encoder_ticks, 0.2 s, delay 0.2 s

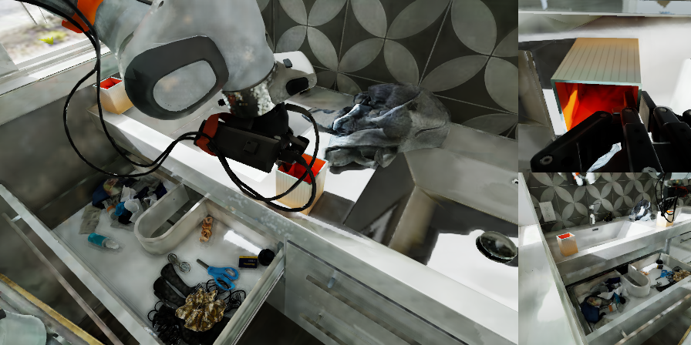R joints 4 2 -40 -135 4 155 -31, 471 -344 79, 26 -18 -95, 17 98 -14, 7. Camera 111 -489 444, 62 35 -71, 44 -89 -5
2096,2072,1589,514,2095,3817,1701,7

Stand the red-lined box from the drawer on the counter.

2098,2099,1593,527,2104,3824,1698,7
